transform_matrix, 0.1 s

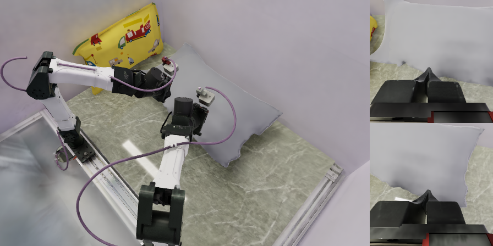R 378 -69 196, 81 18 -56, 23 -97 1, 0. L 390 121 197, 83 7 -56, 8 -100 -1, 0. Camera -17 -402 951, 39 41 -83, 72 -69 0
right matrix: 0.545 0.230 0.806 0.378 0.137 -0.973 0.184 -0.069 0.827 0.010 -0.562 0.196; gripper: 0.000
left matrix: 0.556 0.076 0.827 0.390 0.030 -0.997 0.071 0.121 0.830 -0.015 -0.557 0.197; gripper: 0.000

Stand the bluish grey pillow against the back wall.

right matrix: 0.559 0.229 0.797 0.375 0.135 -0.973 0.185 -0.064 0.818 0.004 -0.575 0.174
left matrix: 0.573 0.075 0.816 0.390 0.032 -0.997 0.069 0.125 0.819 -0.013 -0.574 0.173
